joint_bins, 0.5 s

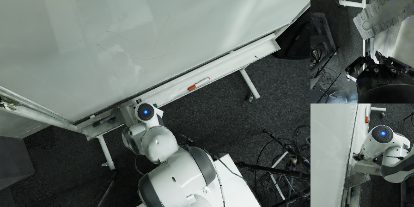R joints 1 37 -1 -128 8 177 84, 575 -23 38, 21 -1 -98, 98 -5 21, 27. Camera 340 20 1307, 18 -9 -98, -47 -88 -1

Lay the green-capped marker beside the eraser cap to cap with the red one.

116 137 131 138 128 127 118 79
